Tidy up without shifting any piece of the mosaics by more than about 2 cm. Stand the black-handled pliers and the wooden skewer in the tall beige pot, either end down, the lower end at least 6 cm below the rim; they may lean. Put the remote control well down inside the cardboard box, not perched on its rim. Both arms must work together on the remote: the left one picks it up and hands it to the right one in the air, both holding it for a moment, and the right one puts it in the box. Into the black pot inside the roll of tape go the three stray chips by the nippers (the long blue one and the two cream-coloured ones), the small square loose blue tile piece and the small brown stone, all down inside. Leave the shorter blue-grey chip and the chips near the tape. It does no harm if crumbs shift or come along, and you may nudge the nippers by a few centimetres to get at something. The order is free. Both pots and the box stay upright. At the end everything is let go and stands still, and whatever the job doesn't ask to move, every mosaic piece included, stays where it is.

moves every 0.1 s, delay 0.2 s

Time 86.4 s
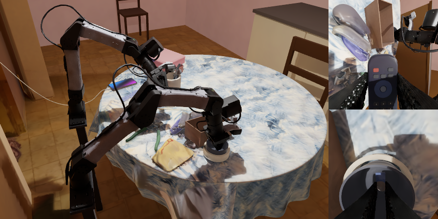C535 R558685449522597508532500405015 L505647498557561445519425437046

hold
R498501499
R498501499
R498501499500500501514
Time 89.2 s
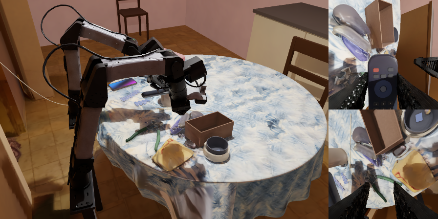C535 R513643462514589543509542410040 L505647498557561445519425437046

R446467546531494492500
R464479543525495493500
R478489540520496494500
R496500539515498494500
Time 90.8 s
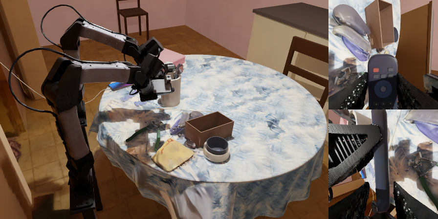C535 R488646492510568572517571431038 L505647498557561445519425437046

R504503503501501497491
R503501503501500498491
R501499501501500499491
R501499501500500500491
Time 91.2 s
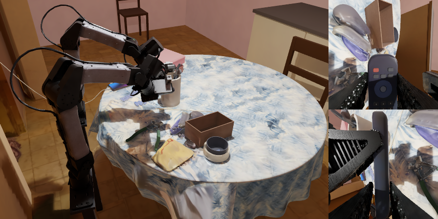C535 R489647493513567573519571432026 L505647498557561445519425437046

R500498500500500500491
R500498501500500500491
R500498500500500500495
R500498499500500500495
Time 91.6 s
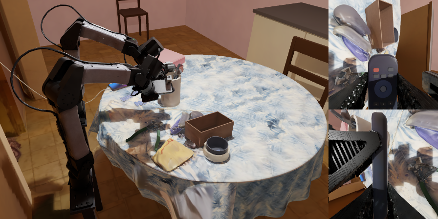C535 R489647494514567573519570432019 L505647498557561445520425437046

R500498500500500501495
R500498500500500500506
hold
hold
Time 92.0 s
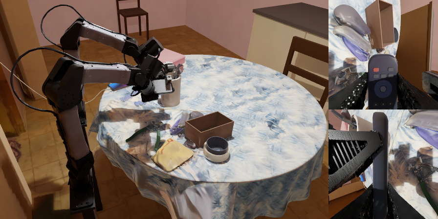C535 R489647494514567573519570432019 L505647498557561445520425437046

hold
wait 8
L500500500501500500530
L500500500501500500530
L500500500501500500518
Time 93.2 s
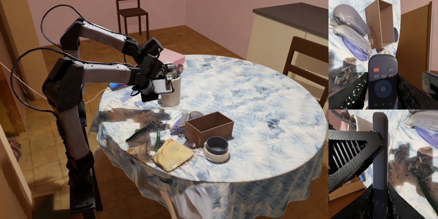C535 R489647494513567573519570431019 L505647498557561445520425437057

hold
hold
hold
hold
hold
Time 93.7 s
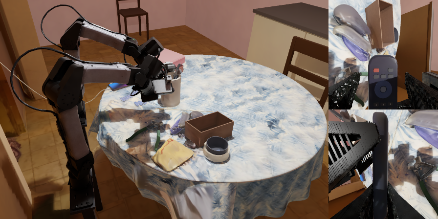C535 R489647493513568572519570431019 L505648498557561445520425437075

L488495506501501501500
L477490513501503503500
R504504486498499501500 L472480523504502500500
R507509471495498502500 L472468534507500496500
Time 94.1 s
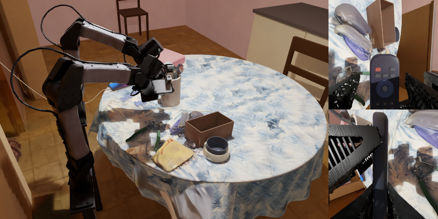C535 R489647493513568572519570431019 L502648500554564446522427435075

R518513458487499502500 L479472534514501491500
R527514450481501503500 L485483532522501490500
R537510460474500503500 L491503532533503491500
R545512466468499503500 L493518536541504492500
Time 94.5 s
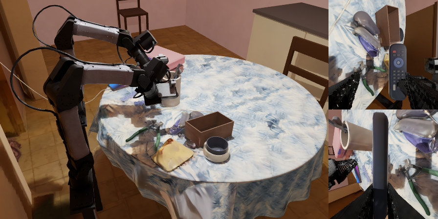C535 R497648484516573567516565425019 L496642510558567454519434428075

R548515470465497502500 L494533538548505495495
R546517468463496502500 L497540538552507497495
R543519467464496500500 L505540535552511497491
R543518468465495498500 L512538534551513496491
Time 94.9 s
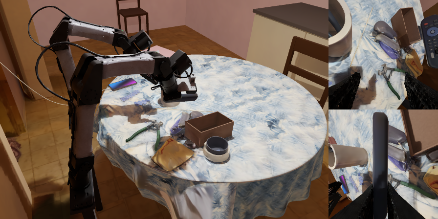C535 R521646481521587544518541410019 L492654520556581484510474404070

R542520471469495496500 L522540533544512496491
R543520474472495494500 L530545531536510498491
R537525478477496494500 L528546525525506498491
R534528482481497493500 L523543519516504497491
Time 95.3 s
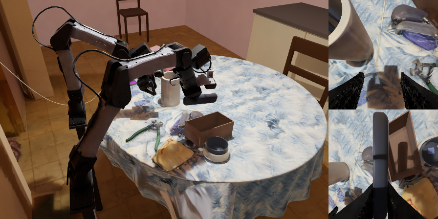C535 R540647479531592525524518404019 L494670526553585507494512401056

R519534483484498498500 L512537512509502497491
R510536486488499500500 L507533508505500498491
R503534487491499502500 L506520505503499497491
R497536486492500504500 L508509504502499496491
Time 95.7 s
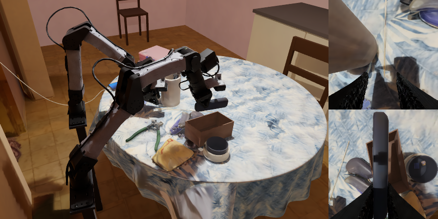C535 R546653477535592516526506404019 L495682528550586512490520403045

R496523487494500503500 L509502504502499495491
R498509490496500500500 L508501504502499496491
R501499491497500498500 L506502503501499497491
R500497491497500499500 L504503503501499497491
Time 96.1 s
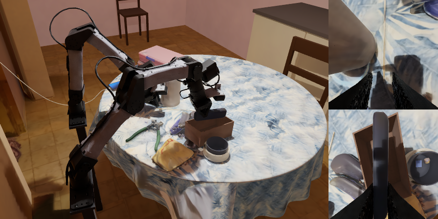C535 R545663476531594511526503403019 L496684529551585513489521403031

R498497490497499500500 L503504502501499498491
R497497490497499500500 L502503502501499499493
R497497490497500500500 L502501502
R497496493
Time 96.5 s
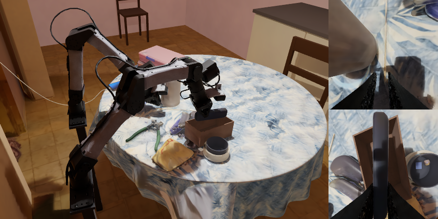C535 R546664475532594511526502404019 L497685529553584514490523403019

R498493496
R498493498
R498496499
hold
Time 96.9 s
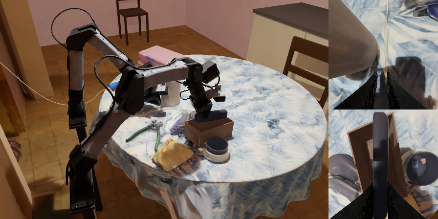C535 R545662474533594509526501403019 L497685530553583515491523403019

R499504500
R499504500
R499504500
R499504500
R499504500
R499504500
R499504500
R499504500
R499504500
R499504500
R499504500
R499504500
R499504500
R501510500499500503500 L503499498497501499500
R502516500499500505500 L506498497494502497500
R502522501498500506500 L507497500494502496500
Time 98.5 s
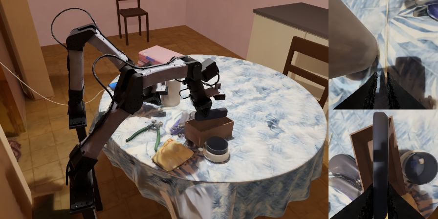C535 R545662473533594509526501403019 L497685530553583515491523403019

R503526502499500507500 L508496501493501496500
R504528503499499506500 L508499499494502497500
R506528504501499505500 L507502497495502498500
R507528505502499504500 L507501495496502498500
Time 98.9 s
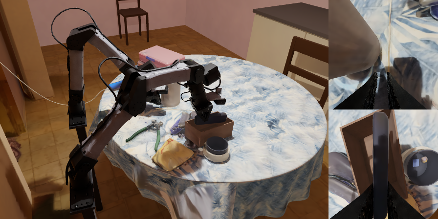C535 R546668473527596506526499403019 L497685531554583513492520402019

R507529507502499503500 L508498496497502497500
R505529506502499503500 L508500499497501497500
R502530506502499503500 L507505501497501499500
R501524505502499503500 L505508501496501500500
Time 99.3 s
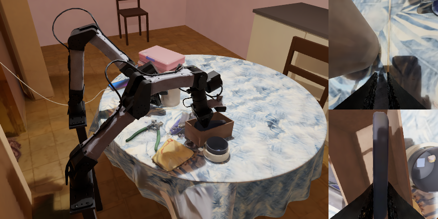C535 R546676472523597504525498403019 L497687531552584512492519402019

R501519505502499502500 L505508500496501500500
R503512506503499501500 L505504500497501499500
R503511506503499501500 L506503500497500499500
R502511506503499501500 L506502499497500499500
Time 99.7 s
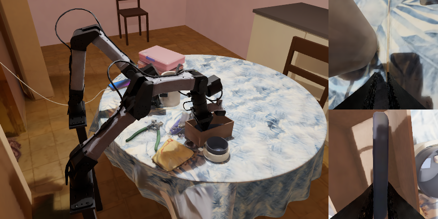C535 R546679472522598503525498403019 L496690531550586511491518402019

R502511505503499501500 L506502499497500499500
R502510504 L505503497497501499500
R501509503 L504504494497501499500
R501505502 L504504494497501499500
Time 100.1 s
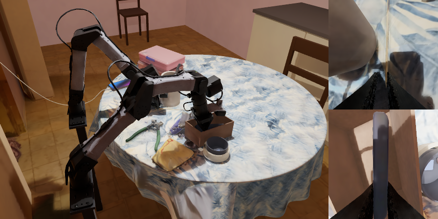C535 R546680473522597506526500403019 L496691531549586511490518402018

L504504494497501499500
L504504494497501499500
L504504494497501499500
L504504494497501499500
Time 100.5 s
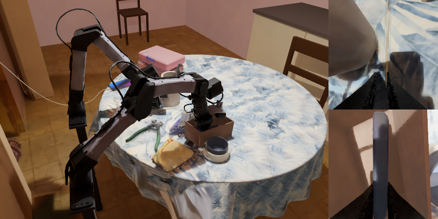C535 R546682473521598506526501403019 L496691531549586511490518402018

L504504494497501499500
L503504495497501500495
L501504496498501501495
L499504497498500501493
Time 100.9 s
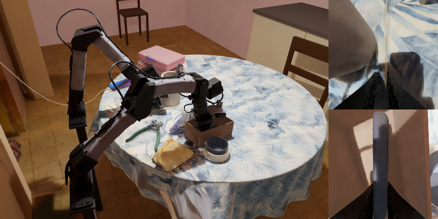C535 R546682473521598506526501403019 L497691531551585509490517402015

L498504498499500502494
L498503499499500502495
L497503499499500502495
L496503500
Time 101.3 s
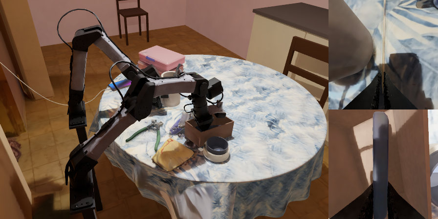C535 R546682473521598506526501403019 L498691530552585508489516402004

L496503500
L496503500
L497503500
L496503500500499502506
L496503500
L496503500
L496503500
L496503500
L496503501
L496502501
L496503500
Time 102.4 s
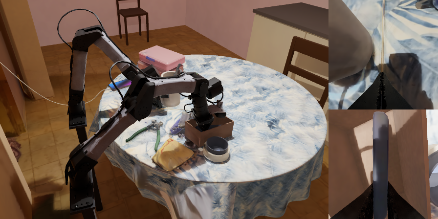C535 R546682474521598507526501403019 L498691530552585508489516402002

L496503500
L496502500
L496503500
L496503500
L496503501
L496503501
R499500499499500500514 L494500499500499504500
R500500499499500500511 L492497498499499505500
R499500499499500500506 L492491497500499504500
L492484497500499503500
R494495496498500503500 L495478497
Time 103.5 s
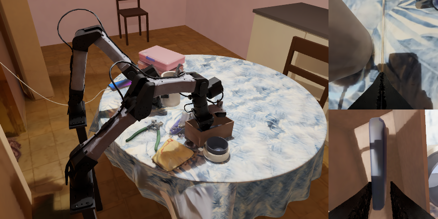C535 R547681474522597507526501403030 L498691530551586508490515402002

R491488494497500505500 L497471497501500500500
R495474496499500502500 L498472498
R497466498500500499500 L500474499502500497500
R497469497500500498500 L503476501502500496500
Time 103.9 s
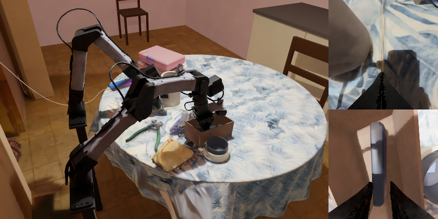C535 R547677474522597507526501403030 L496690528546588507489513401003

R497473497500500498500 L504476502502500495500
R495485496 L504476502502500495500
R496491497 L504476502502500495500
R496496497 L506478502502500495500
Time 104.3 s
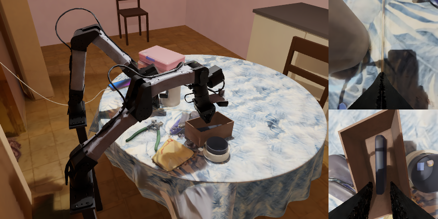C535 R547668474525596509526502404030 L495689528546589507489513401003

R498495498 L506484502502500495500
R499496498 L504492502502500497500
R499496498 L501499501
R499496499
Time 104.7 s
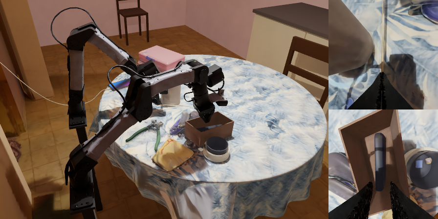C535 R547668474524597508526501404030 L496684528549587507490514402002

R500497500
R500497500
R500497500
R500497500
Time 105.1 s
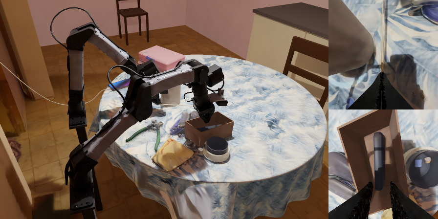C535 R546668473524597507526501403030 L496684528550587508490515402002

R500497500
R500497500
R500497500
R500497500
R500497500
R500497500
R500497500
R500497500
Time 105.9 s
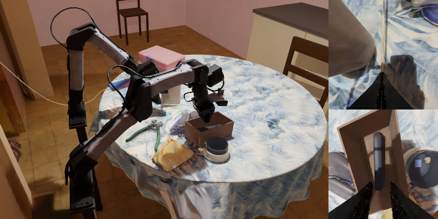C535 R546668473524597507526501403030 L497684529550586508490515402002

R500497500
R500497500
R500497500
R500497500
R500497500
R500498500
R500498500 L492493498499500504500
R500498500 L485487496497500509500
R499498500 L481467490493500509500
R500498500 L482448485490500508500
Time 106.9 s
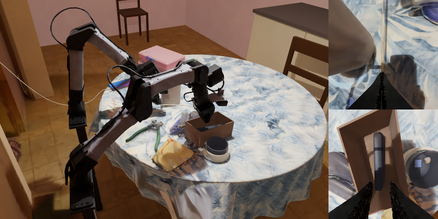C535 R546668473524597507526501404030 L495684528548587508490515402002

L484427474482498504500
L482418464474496504500
L477422465466488506500
L473428469461482508500
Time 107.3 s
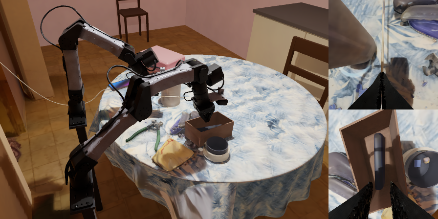C535 R547667474524597508526501404030 L494662525550587501490507401002

R488497505500500502505 L471437479457474511500
R478493510499500503505 L471440490456468512500
R458486519499499504500 L474442499455464513500
R442482531499498505500 L475443500454463513500
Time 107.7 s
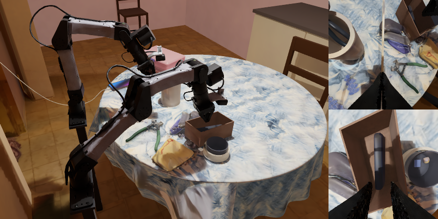C535 R544665474523597507527501404034 L492637520553583482514470406002

R426487540500496507500 L476445500453464513500
R421494544500496507500 L478448499452464513500
R419508541500497509500 L479452499450466514500
R423516541502498509500 L481455499449467514500
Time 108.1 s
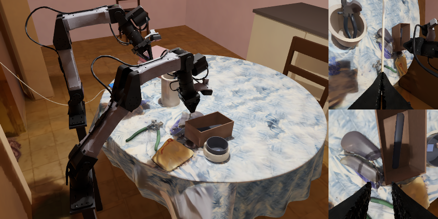C535 R524659484518598507534501406034 L488620524558577474543444429002

R425523541503498508500 L483457499448468515500
R426526542505497508500 L486459500447469515500
R437528540506497506500 L487460501445470516500
R448530536507497505500 L487460502444472515500
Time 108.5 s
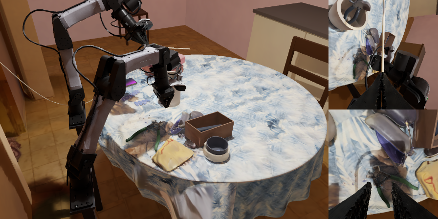C535 R497664495510599505542500409034 L485604528566567466563426475002

R469536526506500504500 L487458502443474515500
R482541517505502503500 L487457502442476514500
R492541509503503503500 L490455504443480511500
R495539503502503503500 L491455506444483509500
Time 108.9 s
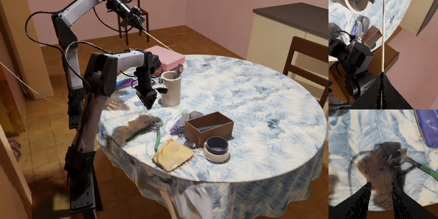C535 R482675501506600506548503412034 L482588534575553460566433534002

R497527505502503503500 L495460507450489507500
R497519505502503503500 L498465507455494505500
R498513507502503503500 L503479507462498505500
R497513505502502503500 L507490508468500506500
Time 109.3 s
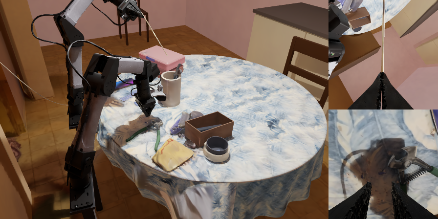C535 R482680501506600507547503412034 L482575539581538456558449563002

R496513504501502503500 L513505506474502509500
R496514503501502504500 L518516505480503510500
R496513501500502503500 L518522501483503511500
R497512500499502503500 L517523497485504511500
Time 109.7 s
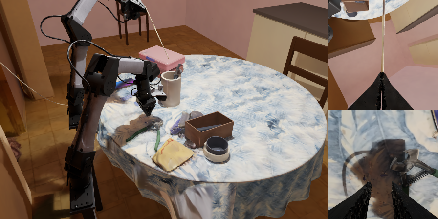C535 R482680502505599509546506412034 L486575544581533451559464573002

R497510499 L512517496487503509500
R499508499 L508513500489502507500
R499508499 L503509501490501506500
R499506499 L502507500491501505500
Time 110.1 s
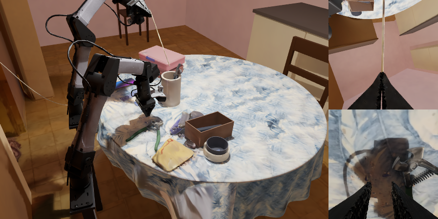C535 R481681503504599509545507411034 L490579542578534447562470572002

R500502499 L502507500491501505500
L502506500491501505500
L501505499492501504500
L499501498494501503500
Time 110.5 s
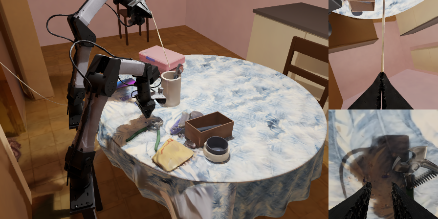C535 R481683502503600508545506411034 L490580543577535447563473573002

L497498496496501501500
L497497497
L498499499
hold
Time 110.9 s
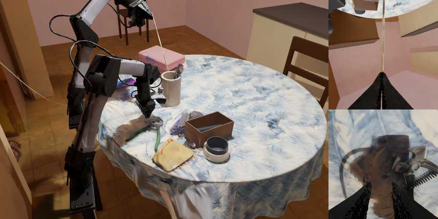C535 R481683502503600508545506411034 L490581542576534444564478574002

hold
hold
hold
hold
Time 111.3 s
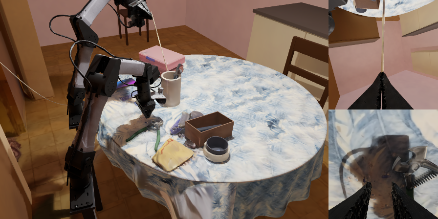C535 R481683502503600508545506411034 L490581542576534444564479574002

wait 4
R499509498498499501500 L505507501501500502500
R497519496495499502500 L511515503501500504500
R497522495495499503500 L516522504501500506500
R497522494494500503500 L520529505501500508500
R498516495496500502500 L524535505502500510500
R498511497497500501500 L526538506502500510500
R499509498 L527541507503501511500
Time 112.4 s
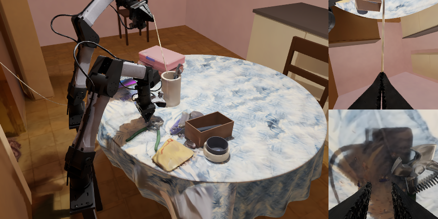C535 R480689501501600504545503411034 L493585542573537442566484574002

R499510497 L527543508503500511500
R500512496497500501500 L525544508503502510500
R499514495497500502500 L520543504504503508500
R498513495496500502500 L515545503504505507500
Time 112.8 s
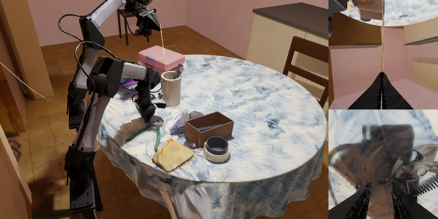C535 R480689501501600503545503411034 L500597544568543440568493573002

R498509496497499501500 L511548503504507506500
R498506497 L510545504504506505500
R499505497 L508543503503506505500
R499505497 L506531501503504504500
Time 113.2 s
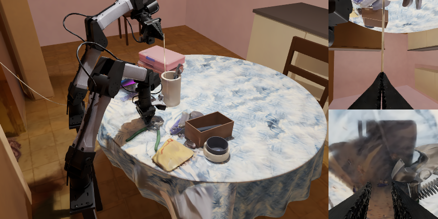C535 R480691501500600502545502410034 L503608544562546436572499569002

R499505497 L505520501504503501500
R499505497 L505514501505502501500
R499505497 L505511500505502500500
R500505497 L504510500505502500500
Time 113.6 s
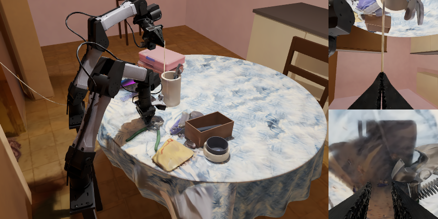C535 R480691501500600502545502410034 L503613544559547434574502568002

R500505497 L504510500504502500500
R499505497 L504509500503501501500
R499505497 L503508501
R499505497 L502506502
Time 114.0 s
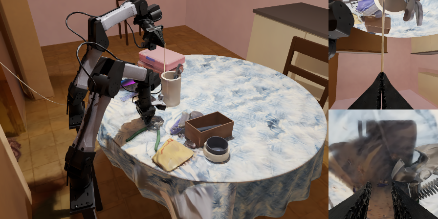C535 R480691501500600502545502410034 L504615544558549435575499567002

R500505497 L501504501
R499505497 L501502501
R499505497
R499505497
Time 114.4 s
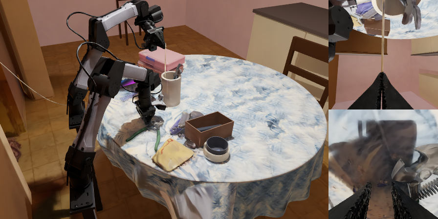C535 R480691501500600502545502410034 L504616545558550436575500566002

R499505497
R499505497 L499498499
R499505497 L499498499
R500505497498500501495 L499498499500500499540
R500505497498500501495 L499498499500500499540
